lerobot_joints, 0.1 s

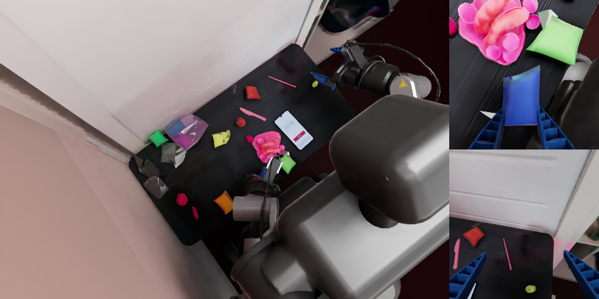R joints 19 -7 -26 -121 123 -57 42, 341 -313 191, 79 22 -57, 26 -97 -2, 101. L joints 16 20 -41 -116 -170 -62 -65, 153 46 28, 21 -36 -91, -86 -50 0, 36. Camera 155 207 1243, 13 -10 -99, -58 -81 0
{"right_j1.pos": 19.4, "right_j2.pos": -7.3, "right_j3.pos": -26.4, "right_j4.pos": -121.4, "right_j5.pos": 122.8, "right_j6.pos": -57.1, "right_j7.pos": 42.3, "right_grip.pos": 100, "left_j1.pos": 16.4, "left_j2.pos": 20.4, "left_j3.pos": -40.7, "left_j4.pos": -116.0, "left_j5.pos": -170.1, "left_j6.pos": -61.7, "left_j7.pos": -65.1, "left_grip.pos": 36}

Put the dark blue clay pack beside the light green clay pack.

{"right_j1.pos": 19.4, "right_j2.pos": -7.3, "right_j3.pos": -26.4, "right_j4.pos": -121.4, "right_j5.pos": 122.8, "right_j6.pos": -57.1, "right_j7.pos": 42.3, "right_grip.pos": 100, "left_j1.pos": 15.6, "left_j2.pos": 20.1, "left_j3.pos": -40.6, "left_j4.pos": -114.7, "left_j5.pos": -169.3, "left_j6.pos": -61.6, "left_j7.pos": -65.0, "left_grip.pos": 0}
